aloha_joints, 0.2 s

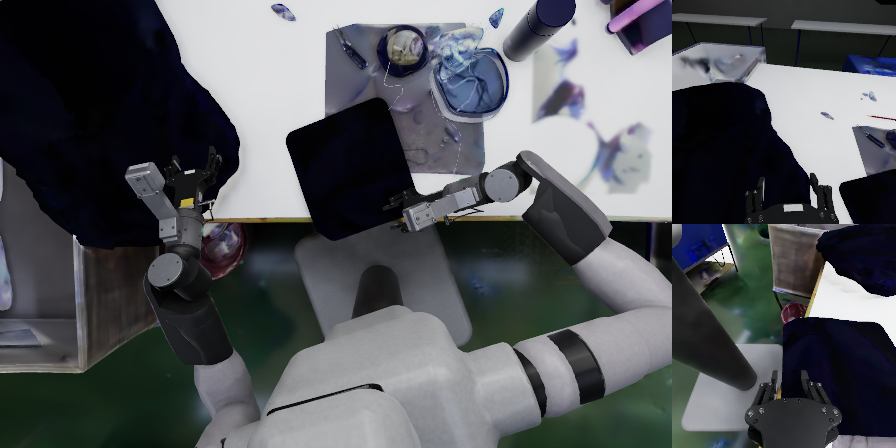R joints -25 51 -9 -113 8 1 60, 217 -115 72, 0 79 -61, 100 0 0, 36. L joints 8 17 2 -125 -24 61 6, 462 212 178, 78 -14 -60, -16 -99 3, 70. Camera 278 -101 1050, -4 11 -99, -34 -94 -9
[0.145, 0.288, 0.042, -2.179, -0.416, 1.058, 0.108, 1.00, -0.439, 0.898, -0.163, -1.964, 0.139, 0.016, 1.054, 0.51]

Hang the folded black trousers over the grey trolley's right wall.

[0.145, 0.288, 0.042, -2.179, -0.416, 1.058, 0.108, 1.00, -0.422, 0.931, -0.206, -1.956, 0.150, -0.007, 1.039, 0.51]
